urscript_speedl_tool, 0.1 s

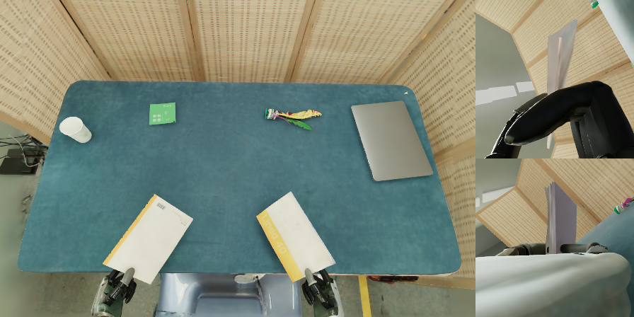R 198 741 -23, -43 -34 84, 48 70 53, 14, tips -8 98 108, -29 116 142, -33 74 91, -46 79 77, -59 77 63. L -272 745 -22, 49 -34 80, -38 75 54, 10, tips 3 109 97, 25 120 128, 34 86 85, 42 90 61, 55 91 48. Camera 854, 1 93 36, 100 -1 0

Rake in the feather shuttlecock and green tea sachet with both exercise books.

speedl(in_tool([0.089, 0.020, 0.167, 0.34, -1.02, -1.10]), a=5) # right
rq_move(255) # right
set_thumb([0.000, 0.000, 0.000]) # right
set_index([0.000, 0.000, 0.000]) # right
set_middle([0.000, 0.000, 0.000]) # right
set_ring([0.000, 0.000, 0.000]) # right
set_little([0.000, 0.000, 0.000]) # right
speedl(in_tool([-0.106, 0.027, 0.163, 0.14, 0.88, 0.90]), a=5) # left
rq_move(255) # left
set_thumb([0.000, 0.000, 0.000]) # left
set_index([0.000, 0.000, 0.000]) # left
set_middle([0.000, 0.000, 0.000]) # left
set_ring([0.000, 0.000, 0.000]) # left
set_little([0.000, 0.000, 0.000]) # left
